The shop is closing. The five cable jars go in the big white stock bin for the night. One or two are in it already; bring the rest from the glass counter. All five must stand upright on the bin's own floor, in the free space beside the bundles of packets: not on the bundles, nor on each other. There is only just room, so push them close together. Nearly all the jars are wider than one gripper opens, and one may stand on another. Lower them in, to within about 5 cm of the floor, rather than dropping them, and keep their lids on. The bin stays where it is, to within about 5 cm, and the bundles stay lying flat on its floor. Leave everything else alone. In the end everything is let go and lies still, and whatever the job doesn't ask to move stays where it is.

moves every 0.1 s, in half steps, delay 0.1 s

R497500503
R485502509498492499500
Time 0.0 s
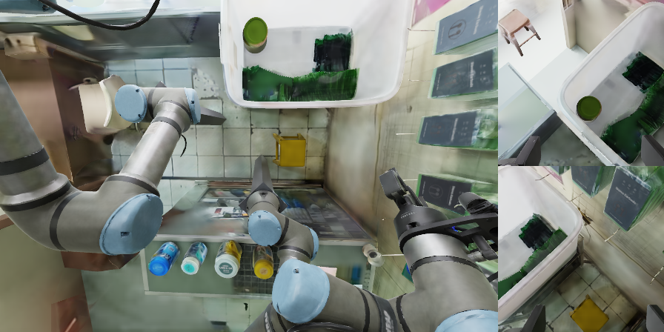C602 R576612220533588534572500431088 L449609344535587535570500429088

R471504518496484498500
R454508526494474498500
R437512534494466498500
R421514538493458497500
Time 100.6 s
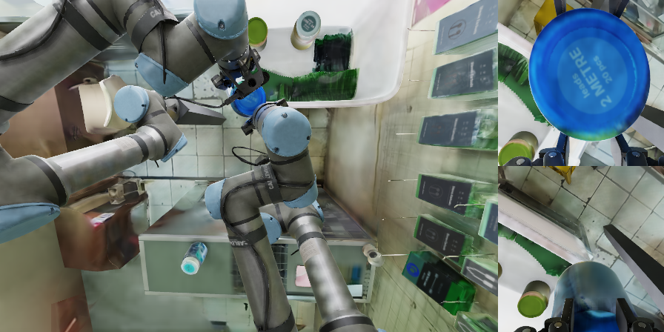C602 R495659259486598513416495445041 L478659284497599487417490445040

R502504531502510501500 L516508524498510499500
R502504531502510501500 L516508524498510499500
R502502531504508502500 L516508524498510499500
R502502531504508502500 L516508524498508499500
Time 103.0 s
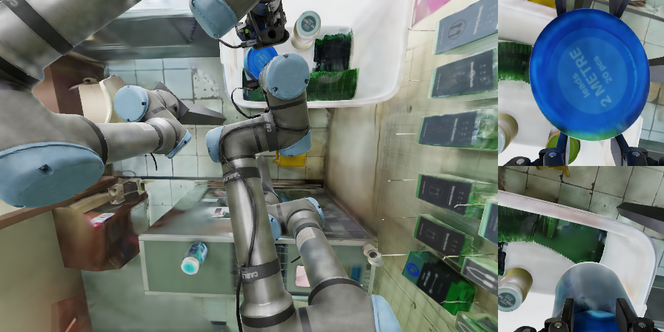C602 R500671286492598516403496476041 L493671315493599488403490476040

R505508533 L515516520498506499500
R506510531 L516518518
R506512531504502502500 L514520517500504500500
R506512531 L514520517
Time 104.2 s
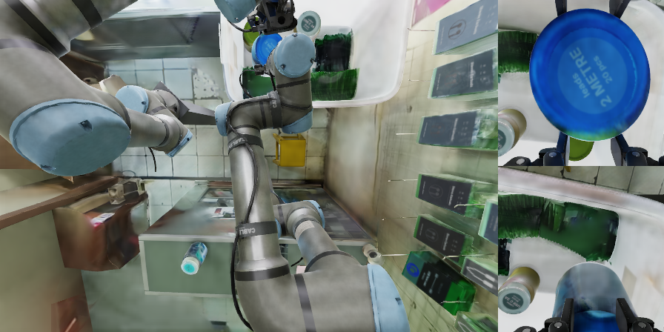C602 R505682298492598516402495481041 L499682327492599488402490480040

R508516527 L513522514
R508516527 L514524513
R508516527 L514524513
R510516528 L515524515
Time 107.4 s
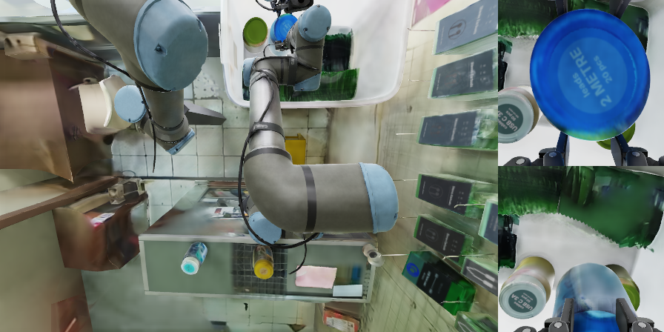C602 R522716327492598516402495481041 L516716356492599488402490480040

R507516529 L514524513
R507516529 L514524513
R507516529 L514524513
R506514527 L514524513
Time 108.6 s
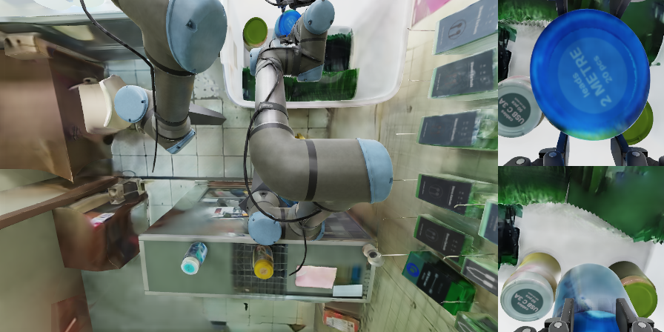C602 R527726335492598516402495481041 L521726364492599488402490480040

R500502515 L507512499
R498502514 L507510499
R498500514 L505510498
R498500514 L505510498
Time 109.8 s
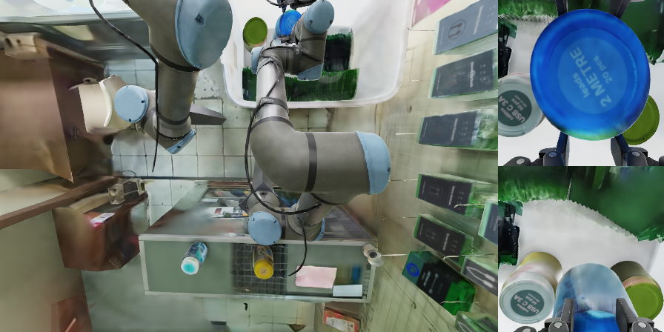C602 R528730337492598516402495481041 L522730366492599488402490480040

R495498511 L505506493
R495500511 L503508493
R496498509 L503506493
R496498509 L503508493
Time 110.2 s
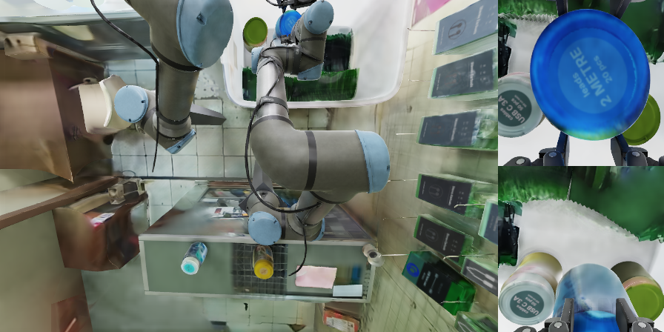C602 R528731337492598516402495481041 L522731366492599488402490480040

R496498509 L503508493
R494498508 L503508493
R494494508 L503504493
R494492508 L503502493
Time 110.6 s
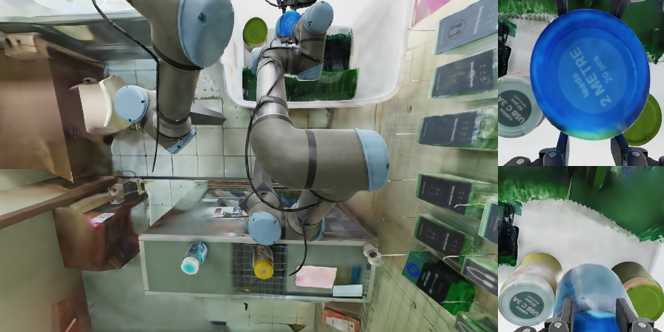C602 R528732337492598516402495481041 L522731366492599488402490480040

R494492508 L503502493
R494492508 L503502493
R494492508 L503502493
R494492508 L503502493
R494492508 L503502493
R494492508 L503502493
R496498509 L504510491
R497502507504498500500 L502518490
R497510507 L503528488
R498512506 L504534486499500497500
R498516506503500497500 L506536487
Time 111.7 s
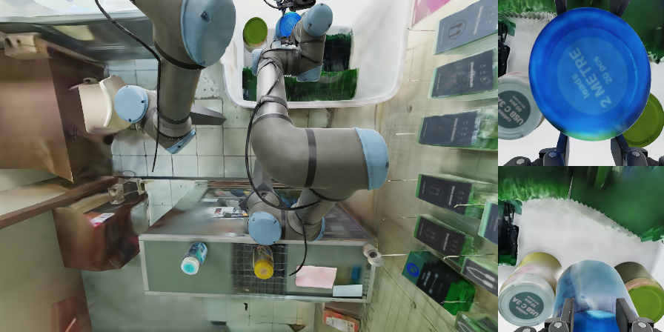C602 R528734337492598517402496481041 L522734366493599489402490480040

R498514504 L506536485
R496518505 L506536487
R495522507 L505536489
R495526507 L505536489
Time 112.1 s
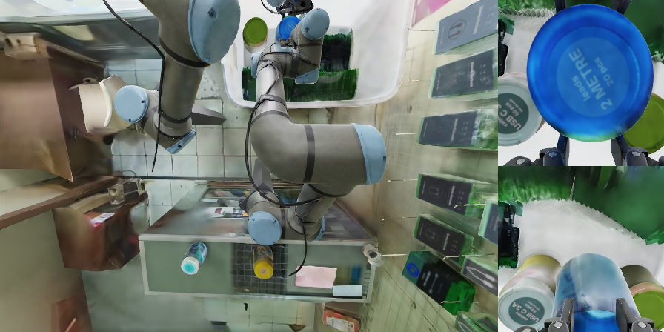C602 R529738337494598517402497481041 L522741365493599489402491480040

R495526507 L505534489
R494526508 L505534489
R494526508 L504534491
R494526508 L504536491
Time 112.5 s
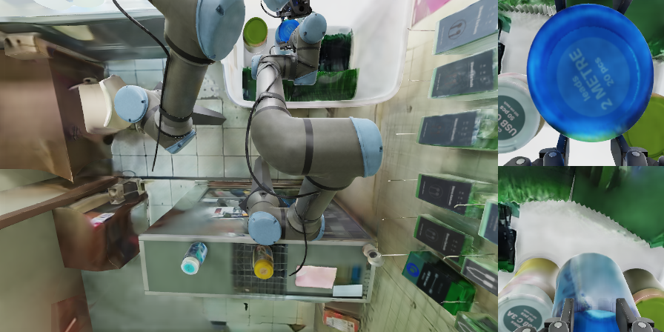C602 R529743336494598517402497481041 L522746365493599489402491480040

R494526508 L504536491
R494526508 L504536491
R494526508 L504534491
R496526509 L506534492
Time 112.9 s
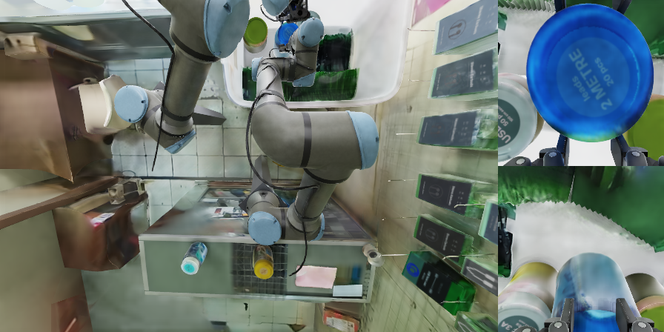C602 R529749336494598517402497481041 L522753365493599489402491480040

R495526511 L506534492
R495526511 L506534492
R495526511 L504534491
R496526509 L504534491
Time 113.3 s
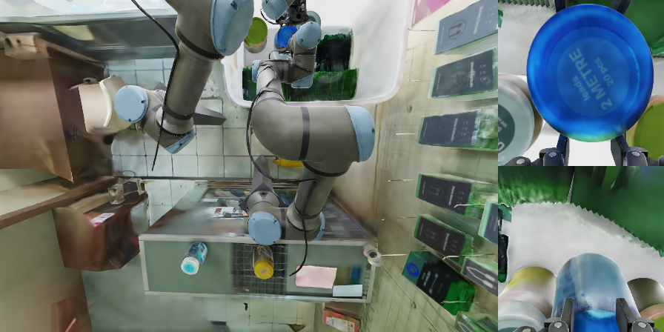C602 R529756336494598517402497481041 L522759365493599489402491480040

R495526511 L506534492
R495524511 L506534492
R495526511 L506534492
R496524509 L504534491
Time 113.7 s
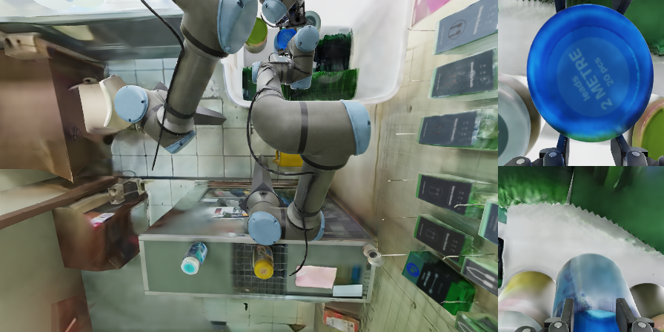C602 R529762336494598517402497481041 L522765365493599489402491480040

R496522509 L504532491
R495512511 L504522491
R495512511 L506520492
R495512511 L506520492
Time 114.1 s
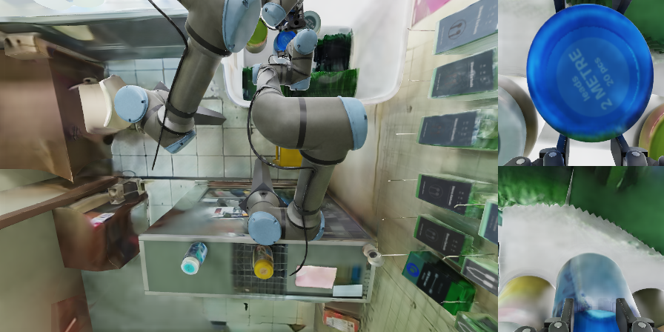C602 R529766336494598517402497481041 L522769365493599489402491480040

R495514511 L504524491
R495510511 L504520491
R495508511 L504518491
R495504511 L506514492
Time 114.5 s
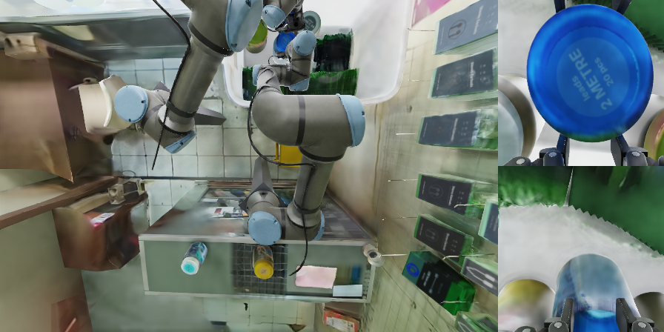C602 R529770336494598517402497481041 L522773365493599489402491480040

R495504511 L506514492
R495502511 L504512491
R494504508 L504514491
R494502508 L504512491
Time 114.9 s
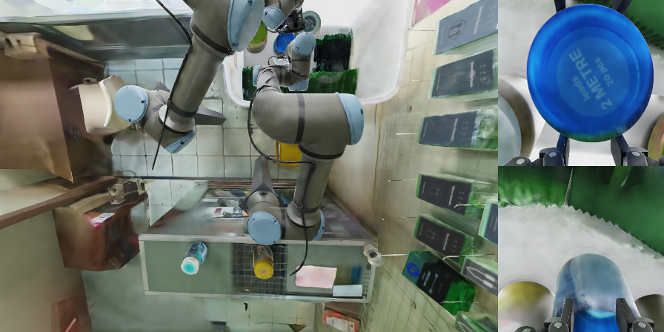C602 R529772336494598517402497481041 L522775365493599489402491480040

R495504511 L504512491
R495502511 L506510492
R495500511 L506508492
R494498508 L504508491
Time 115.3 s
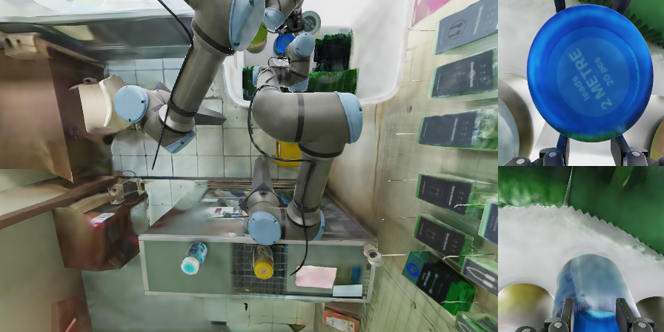C602 R529773336494598517402497481041 L522776365493599489402491480040

R494498508 L504506491
R494500508 L505508493
R494500508 L505506493
R494500508 L505506493
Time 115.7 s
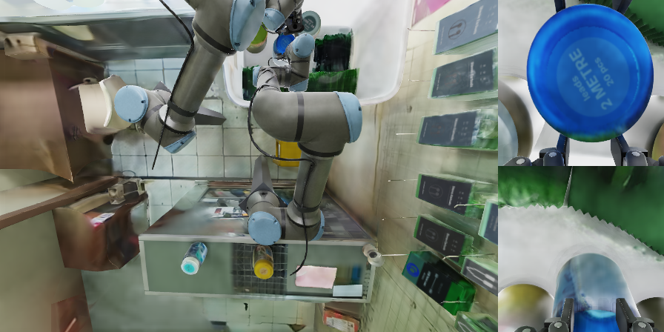C602 R529774336494598517402497481041 L522777365493599489402491480040

R495498507 L503504493
R495498507 L505506493
R497500507 L504506495
R495500507 L504506495
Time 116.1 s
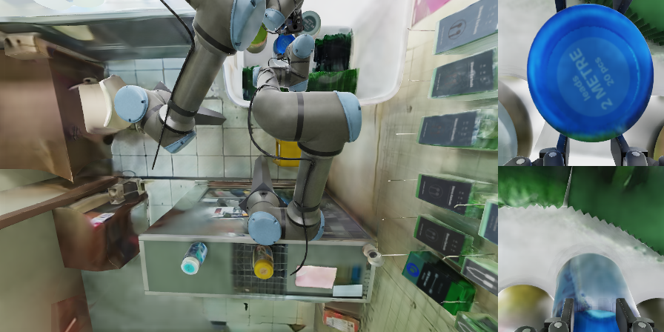C602 R529775336494598517402497481041 L522778365493599488402491480040

R495500507 L504506495
R495500507 L504506495
R495502507 L504506495
R495502507 L504504495
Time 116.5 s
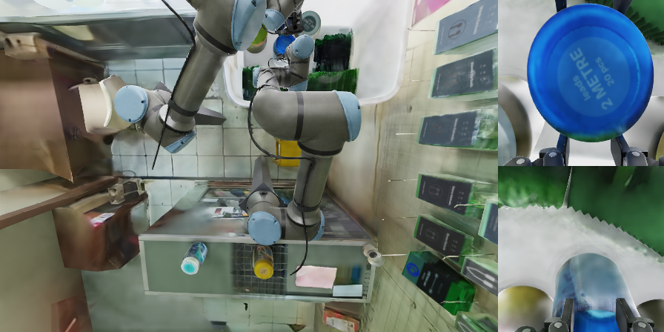C602 R529776336494598517402497481041 L522779365493599488402491480040

R495498507 L504504495
R495496507 L504502495
R495496507 L504502495
R495496507 L504500495
R495496507 L504500495
R495496507 L504500495
R495496507 L504500495
R495494507 L504500495
R495494507 L503490503
R495496507 L500480509
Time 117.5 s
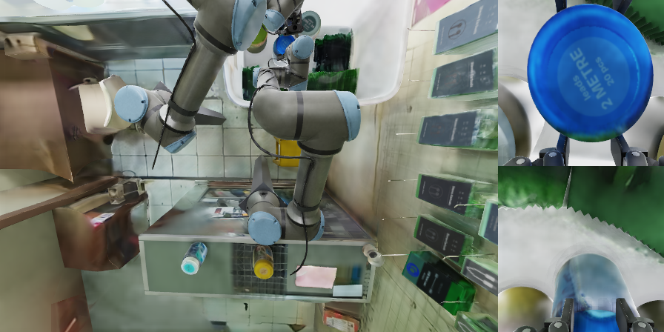C602 R529777336494598518402497481041 L522780365493599488402491480040

R495496507 L500438511499502497508
R498496506 L502402510501500498508
R498496504 L500378500501500498524
L498380495501498498517
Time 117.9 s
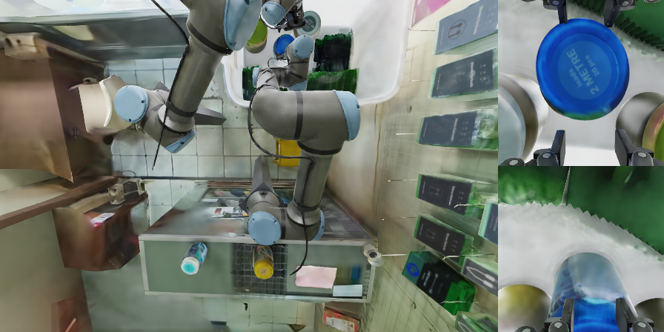C602 R528776337493598518402497481041 L522768366494599488402492481048

L487376479501496498530
L481374468500494500518
L468378449500490500521
L463386438499490497509
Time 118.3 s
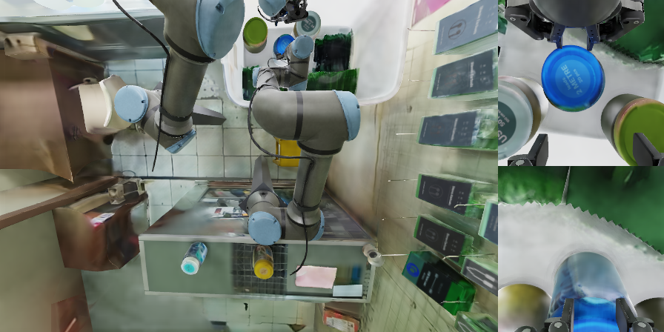C602 R528776337493598518402497481041 L519746362495599488403492478077

L453400423499486497509
L450410415499486497500
L444420408499484497500
L443422406499484497500
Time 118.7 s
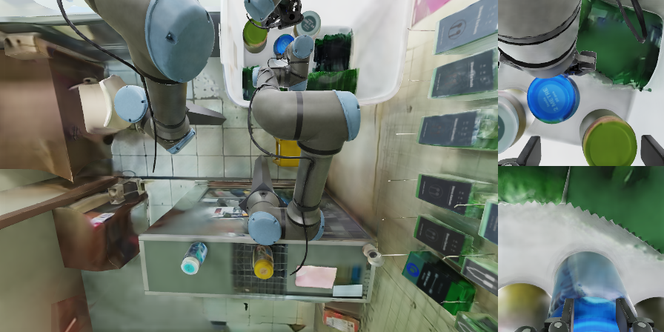C602 R528776337493598518402497481041 L510729348497599487405493470087

L443424406499482497500
L441424405499482497500
L441426405499482497500
L441424405499484497500
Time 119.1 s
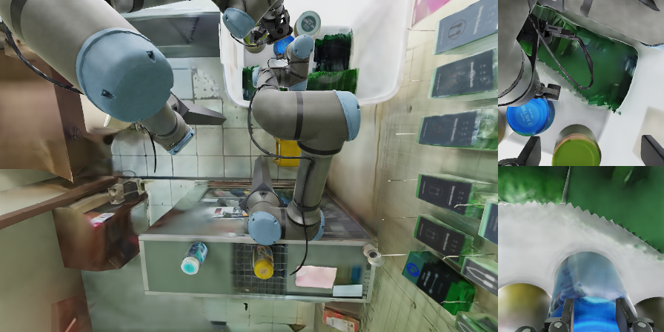C602 R528776337493598518402497481041 L500715331500599486409494460087

L444426404499484497500
L444424404499484497500
L442426403499482497500
L441424405499482497500
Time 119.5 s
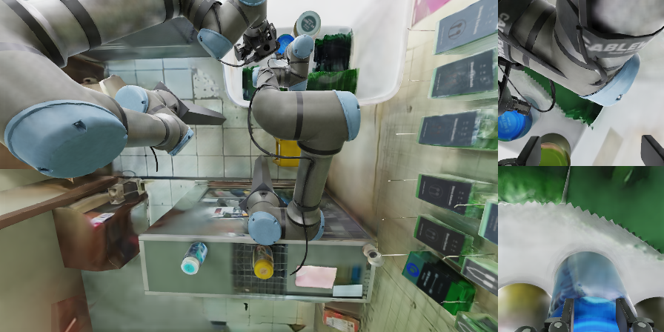C602 R528776337493598518402497481041 L489701313503599485413495450087

L441426405499482497500
L441426405499484497500
L442428403499484497500
L442426403499484497500
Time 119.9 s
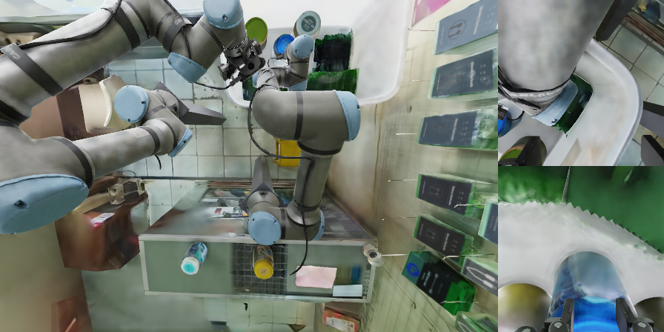C602 R528776337493598518402497481041 L478688296506599485419496441087

L441426405501482498500
L441426405501484498500
L441428405502484496500
L441428405500484496500
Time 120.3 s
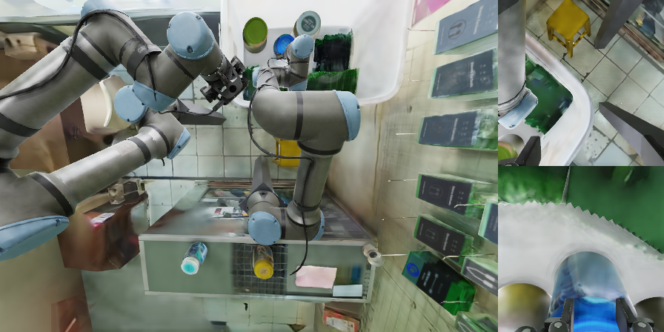C602 R528776337493598518402497481041 L467675279508599486426497433087

L441426405500482496500
L441424405499482497500
L441424405499484497500
L443424406499484497500
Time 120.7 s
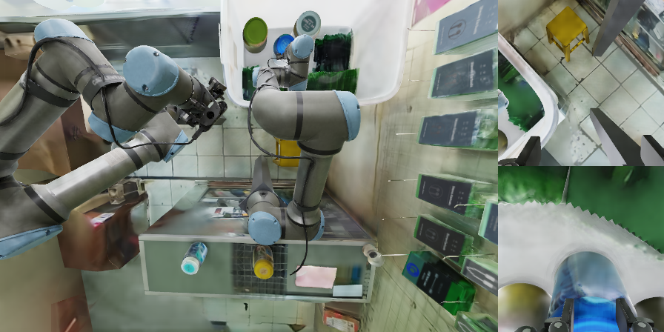C602 R528776337493598518402497481041 L456661261512598486434498425087

L441426405502484496500
L441426405502482496500
L440428407502484496500
L443428410499484497500
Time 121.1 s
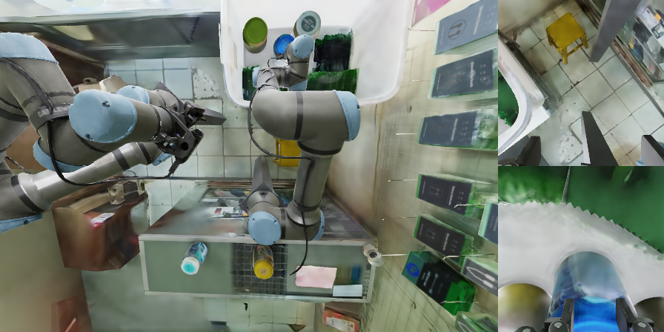C602 R528776337493598518402497481041 L445648244515598488442499418087

L448436419501486498500
L454442426501486498500
L460450437501488498500
L463454440499490497500
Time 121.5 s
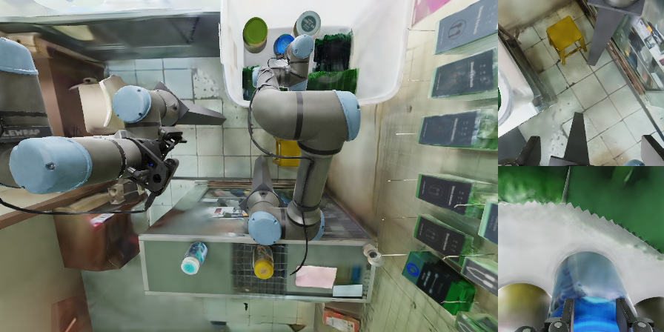C602 R528776337493598518402497481041 L436637229517598490450500414087

L474466458500492500500
L482478471
L494490489
L495496496
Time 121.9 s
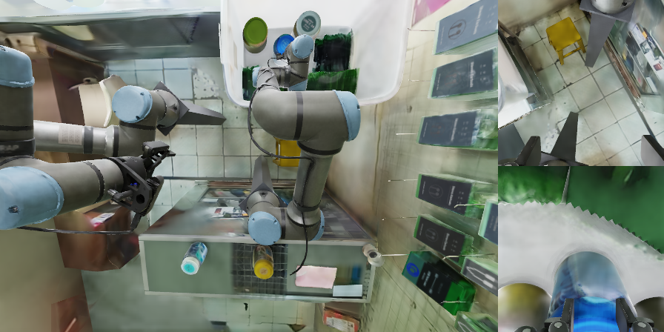C602 R528776337493598518402497481041 L432631222518598491454500411087

hold
hold
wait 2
R497512501496506498511
R492522503495512496511
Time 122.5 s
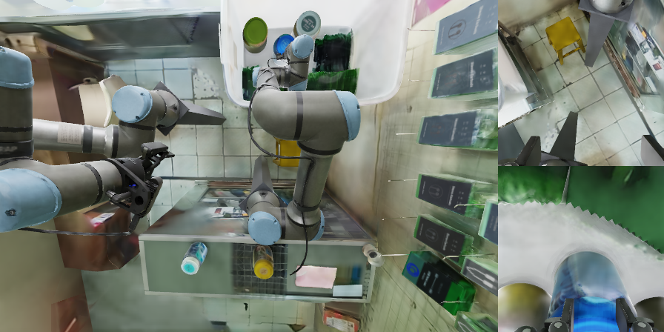C602 R528776337493598518402497481041 L431631222518598491454500411087

R489532504492518494522
R489536500492518494512
R500500500500500500511
R500500500
